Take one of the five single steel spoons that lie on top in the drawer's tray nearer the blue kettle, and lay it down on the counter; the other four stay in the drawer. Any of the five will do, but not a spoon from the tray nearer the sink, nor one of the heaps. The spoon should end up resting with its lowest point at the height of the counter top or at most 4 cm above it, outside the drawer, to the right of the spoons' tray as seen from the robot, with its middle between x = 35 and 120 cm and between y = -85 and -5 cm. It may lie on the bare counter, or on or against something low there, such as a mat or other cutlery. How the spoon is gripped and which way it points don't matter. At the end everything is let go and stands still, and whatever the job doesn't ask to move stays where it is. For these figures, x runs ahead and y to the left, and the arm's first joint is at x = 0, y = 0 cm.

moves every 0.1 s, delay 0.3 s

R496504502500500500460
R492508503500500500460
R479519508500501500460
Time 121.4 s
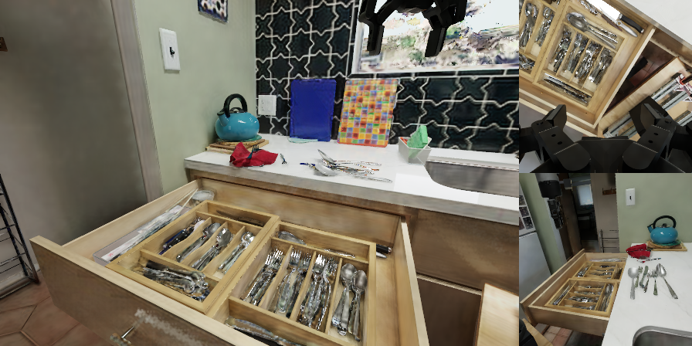C519 R557484354498600501600502506085

R468530512500502500490
R453546518499505500460
R441558523499508499461
R431567527499513499471
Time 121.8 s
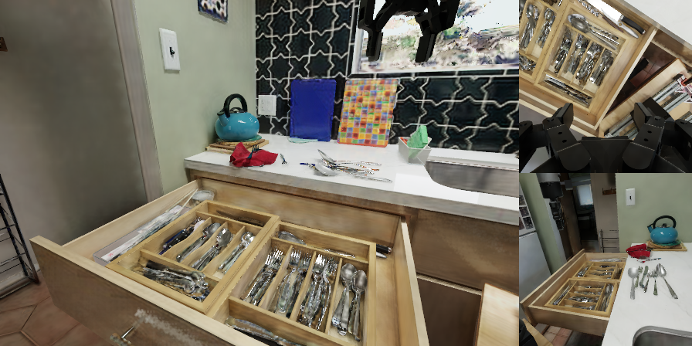C519 R555485355497600501600503506062

R425573528499516499471
R422577529499520499484
R420578529499522499500
R420578530499524499500
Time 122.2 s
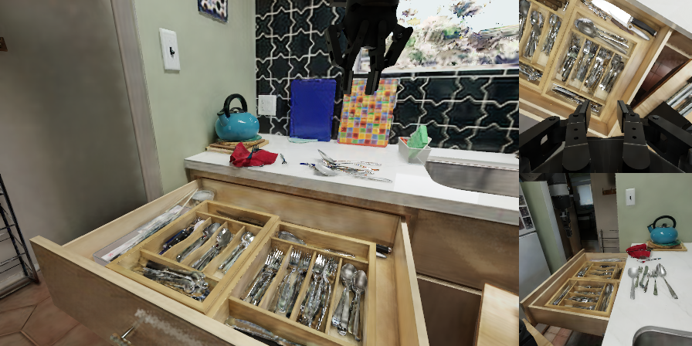C519 R542497361498600501600502499024

R419578530499526499500
R419578531499526499500
R419578531499526499500
R420579530499525499500
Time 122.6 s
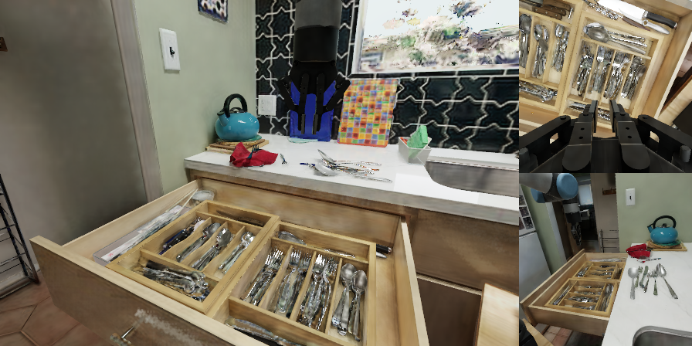C519 R523515368498600501598502482015

R421580530499524499500
R423583529500521499500
R426586528500518499500
R430589526500513499500
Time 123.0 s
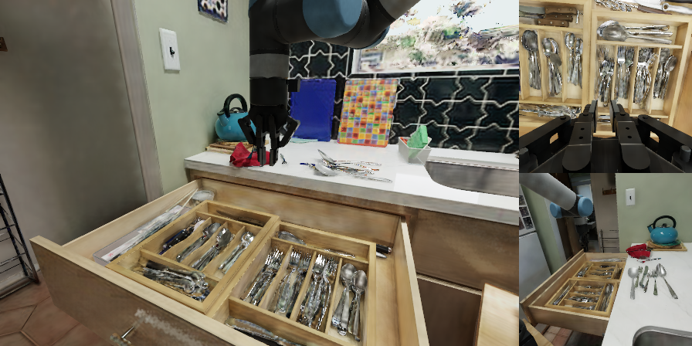C519 R504533376499600500592501461015

R434592524500510499500
R444588521500506499500
R452584517500503500500
R463571513
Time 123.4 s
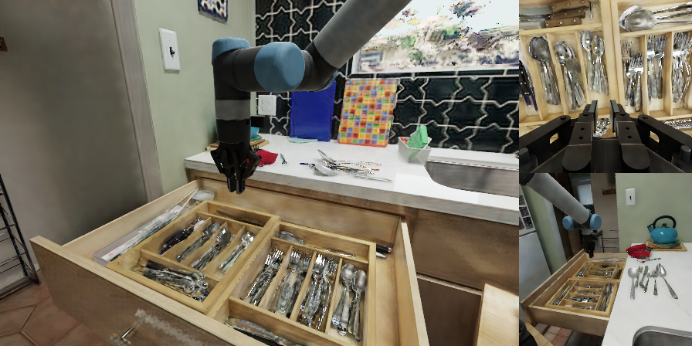C519 R485553384500600500585500447015

R472559509
R480545506
R486535504
R490526502
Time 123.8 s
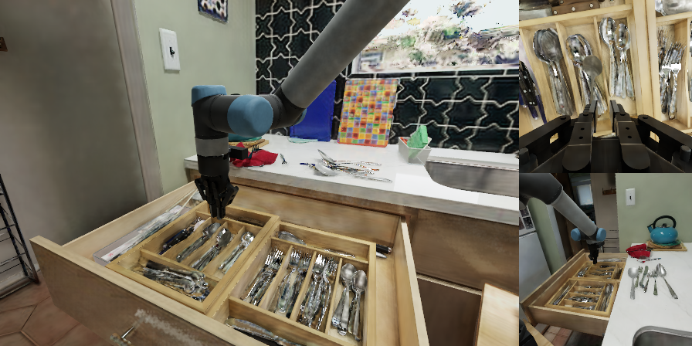C519 R473572389500600501583501444015

R493520501
R495514500
R497510499
R498507498
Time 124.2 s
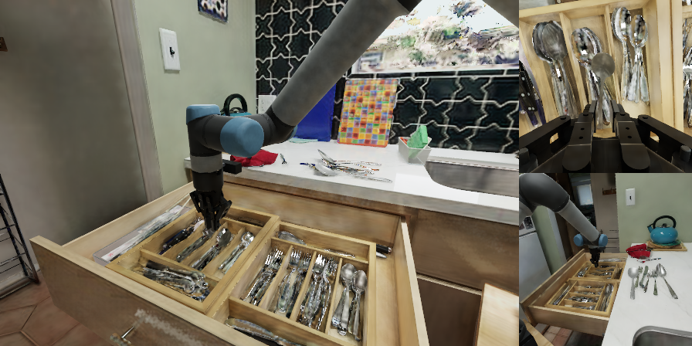C519 R469581390500600501583501444015

R499505498
R499504498
R500503498
R500503498
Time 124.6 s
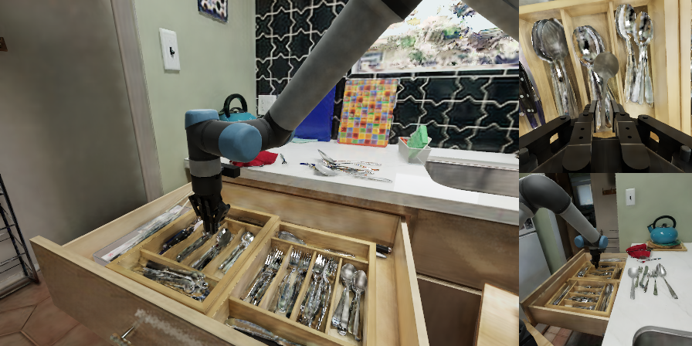C519 R468584391500600501583501444015

R500502498
hold
hold
hold
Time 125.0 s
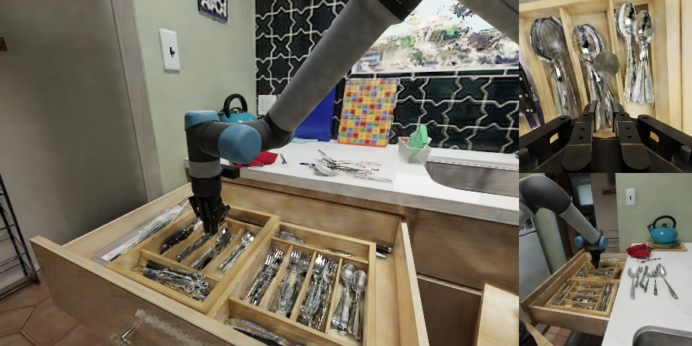C519 R468584391500600501583501444015

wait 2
R501504500
R501508500
R501518499499501499500
R501528499499502499500
R501532499
R500534499
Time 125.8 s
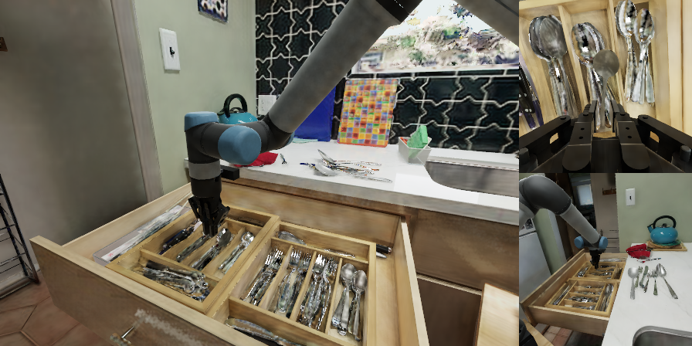C519 R468585390500600500583501444015

R500530500
R499525500
R499519500
R499515500
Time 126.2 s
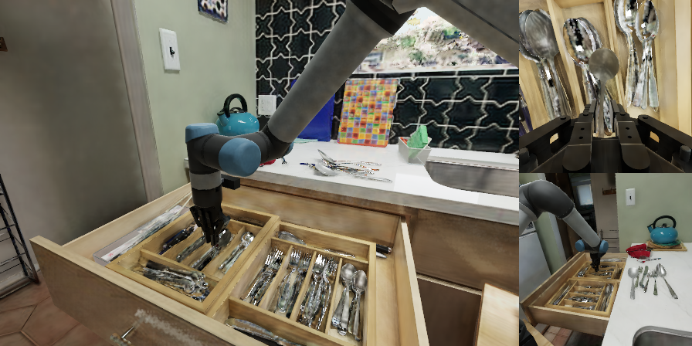C519 R468592390501600500582499443015

R499511501
R499508501
R499505501
R499503501
